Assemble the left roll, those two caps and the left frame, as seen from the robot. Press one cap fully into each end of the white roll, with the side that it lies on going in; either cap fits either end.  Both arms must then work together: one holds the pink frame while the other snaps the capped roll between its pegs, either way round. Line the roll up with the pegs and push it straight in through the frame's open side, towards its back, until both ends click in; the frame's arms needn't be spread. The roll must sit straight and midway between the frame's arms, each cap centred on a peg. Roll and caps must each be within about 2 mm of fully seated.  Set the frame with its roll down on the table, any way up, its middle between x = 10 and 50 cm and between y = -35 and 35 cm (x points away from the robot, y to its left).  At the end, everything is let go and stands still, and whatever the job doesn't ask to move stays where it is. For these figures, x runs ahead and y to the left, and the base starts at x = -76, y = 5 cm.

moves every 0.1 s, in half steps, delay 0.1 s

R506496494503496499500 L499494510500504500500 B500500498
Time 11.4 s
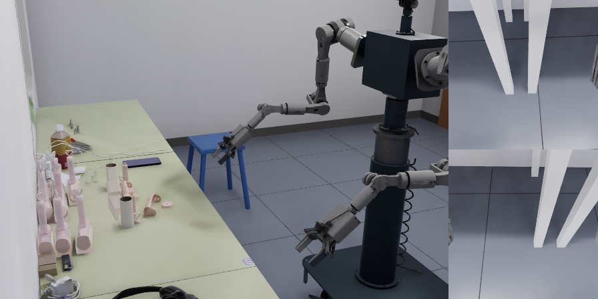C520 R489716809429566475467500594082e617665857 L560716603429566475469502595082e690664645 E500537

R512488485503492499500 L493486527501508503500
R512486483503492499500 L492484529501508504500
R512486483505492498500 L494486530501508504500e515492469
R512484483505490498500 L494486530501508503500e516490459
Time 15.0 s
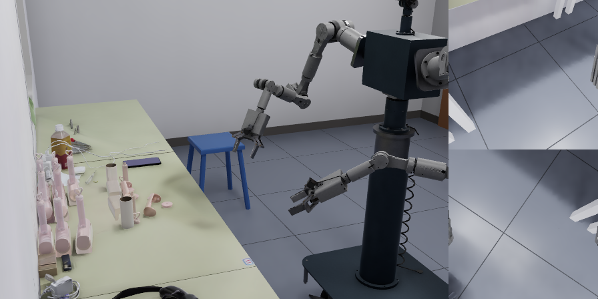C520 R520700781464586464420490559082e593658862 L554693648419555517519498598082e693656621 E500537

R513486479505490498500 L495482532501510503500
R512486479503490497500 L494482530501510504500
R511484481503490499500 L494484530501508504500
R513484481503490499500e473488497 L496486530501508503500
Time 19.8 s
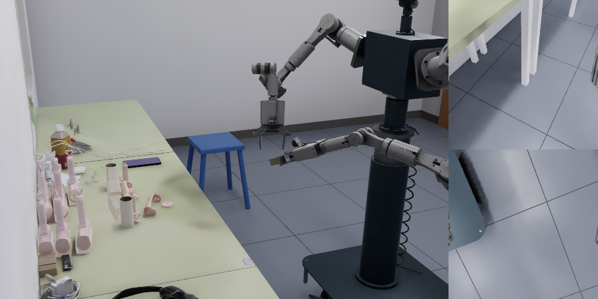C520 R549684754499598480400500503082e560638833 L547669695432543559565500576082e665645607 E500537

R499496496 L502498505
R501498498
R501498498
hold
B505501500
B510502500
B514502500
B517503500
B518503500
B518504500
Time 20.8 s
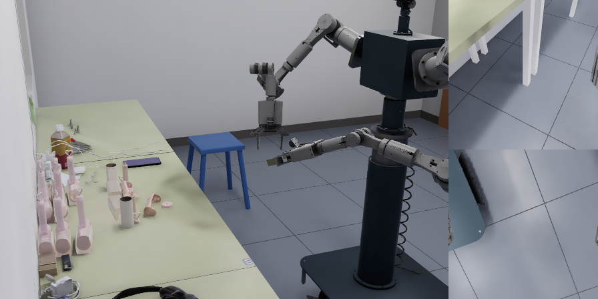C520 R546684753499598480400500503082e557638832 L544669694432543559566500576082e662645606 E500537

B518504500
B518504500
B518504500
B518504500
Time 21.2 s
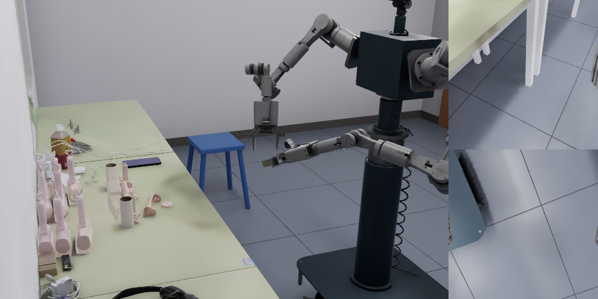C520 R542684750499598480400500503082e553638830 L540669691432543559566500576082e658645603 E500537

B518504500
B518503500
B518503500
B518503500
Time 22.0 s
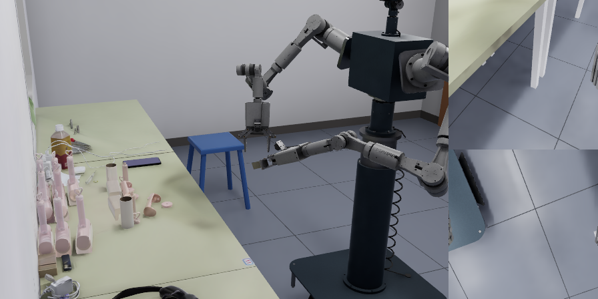C520 R533684746499598480400500503082e544638825 L531669686432543559566500576082e649645599 E500537

B518504500
B518503500
B518503500
B518503500
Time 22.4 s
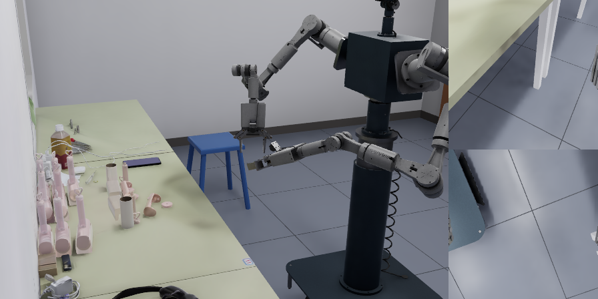C520 R528684743499598480400500503082e540638822 L527669684432543559566500576082e645645596 E500537

B518504500
B518504500
B518504500
B518504500
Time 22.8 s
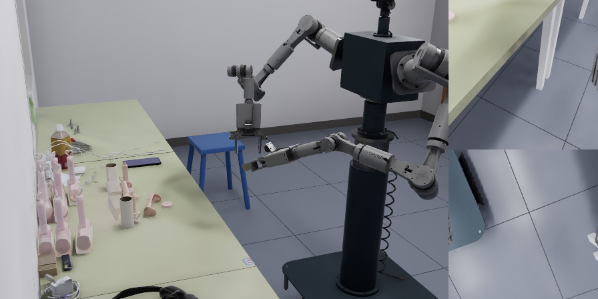C520 R524684741499598480400500503082e535638820 L522669682432543559566500576082e640645594 E500537

B518504500
B518504500
B518503500
B518503500
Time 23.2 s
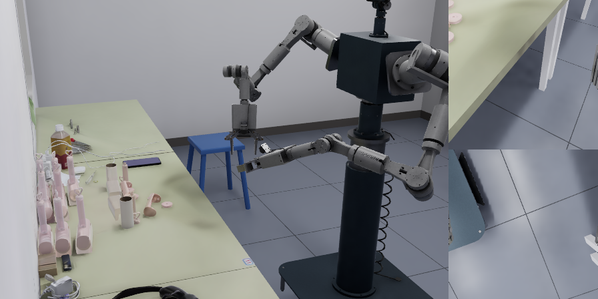C520 R520684738499598480400500503082e531638818 L518669679432543559566500576082e636645591 E500537

B518503500
B518504500
B518504500
B518504500
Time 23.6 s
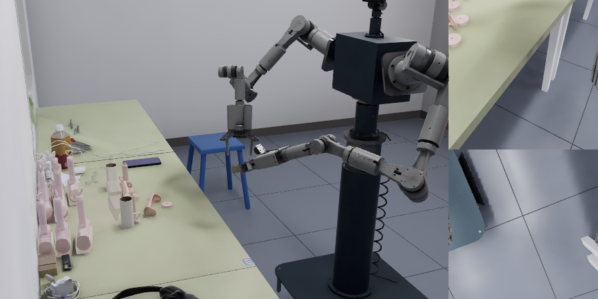C520 R515684736499598480400500503082e526638815 L513669677432543559566500576082e631645589 E500537

B518504500
B518504500
B518504500
B518503500
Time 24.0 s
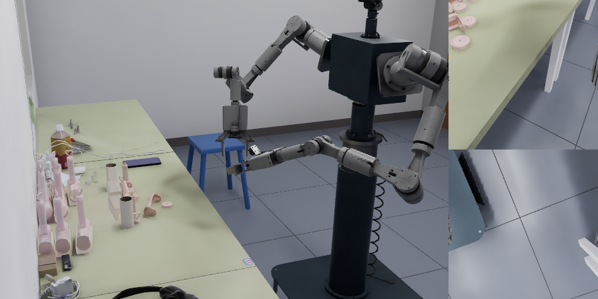C520 R511684734499598480400500503082e522638813 L509669674432543559566500576082e627645587 E500537

B518503500
B518503500
B518504500
B518504500
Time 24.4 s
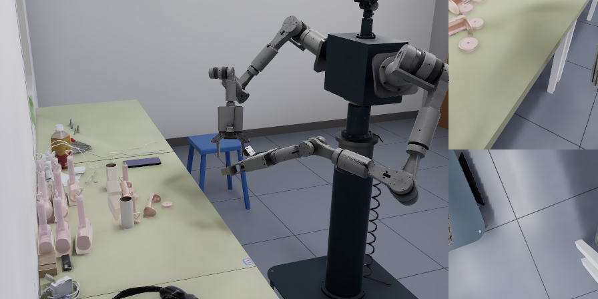C520 R506684731499598480400500503082e517638811 L504669672432543559566500576082e622645584 E500537

B518504500
B518504500
B518504500
B518503500
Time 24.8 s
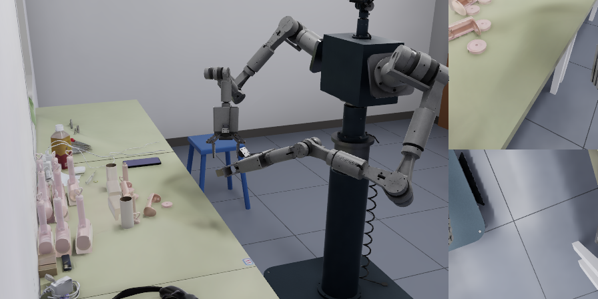C520 R502684729499598480400500503082e513638808 L500669670432543559566500576082e618645582 E500537

B518503500
B518503500
B518504500
B518504500
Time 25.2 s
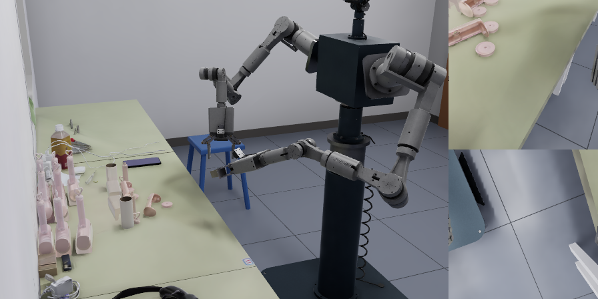C520 R497684727499598480400500503082e509638806 L495669667432543559566500576082e614645580 E500537

B518504500
B518504500
B518504500
B518504500
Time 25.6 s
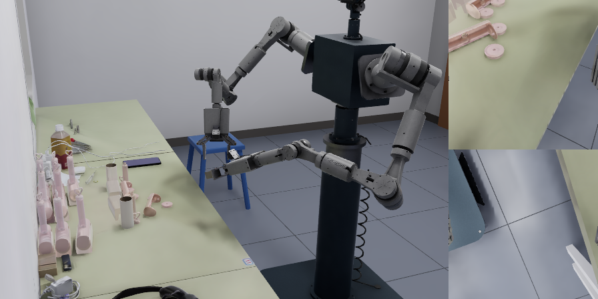C520 R493684724499598480400500503082e504638803 L491669665432543559566500576082e609645577 E500537

B518503500
B518503500
B518503500
B518504500
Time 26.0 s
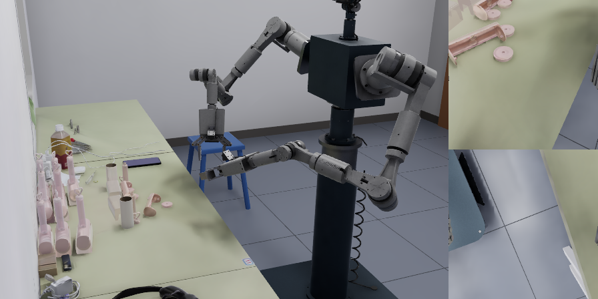C520 R488684722499598480400500503082e500638801 L487669663432543559566500576082e605645575 E500537

B518504500
B518504500
B518504500
B518504500
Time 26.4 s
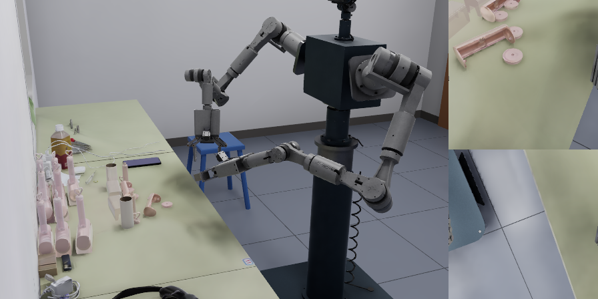C520 R484684719499598480400500503082e495638799 L482669660432543559566500576082e600645572 E500537

B518504500
B518503500
B518503500
B518503500
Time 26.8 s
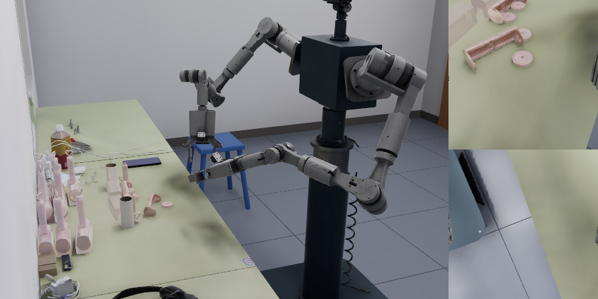C520 R480684717499598480400500503082e491638796 L478669658432543559566500576082e596645570 E500537

B518504500
B518504500
B518504500
B518504500
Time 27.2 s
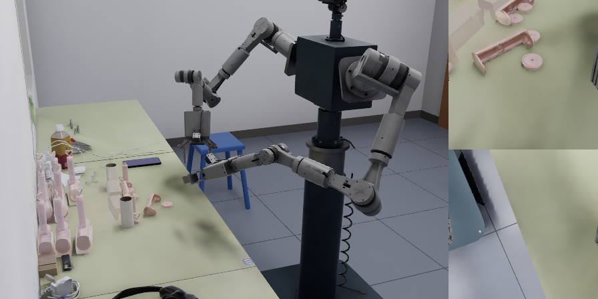C520 R475684715499598480400500503082e486638794 L473669656432543559566500576082e591645568 E500537

B518504500
B518504500
B518503500
B518503500
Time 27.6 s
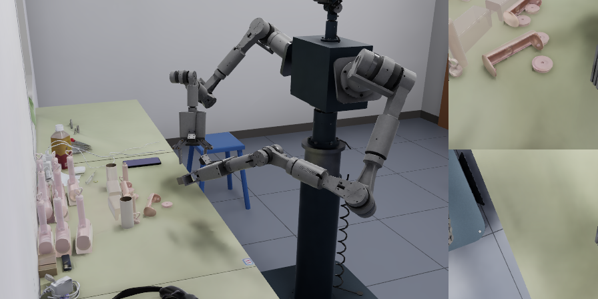C520 R471684712499598480400500503082e482638792 L469669653432543559566500576082e587645565 E500537

B518503500
B518504500
B518504500
B518504500
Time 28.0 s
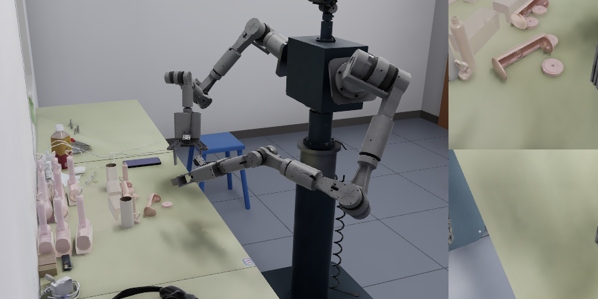C520 R466684710499598480400500503082e477638789 L464669651432543559566500576082e582645563 E500537

B518504500
B518504500
B518504500
B518503500
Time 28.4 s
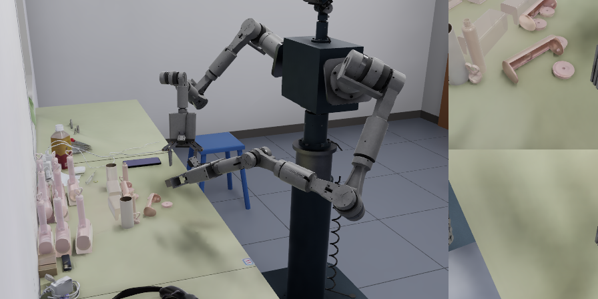C520 R462684707499598480400500503082e473638787 L460669648432543559566500576082e578645561 E500537

B518503500
B518503500
B518504500
B518504500
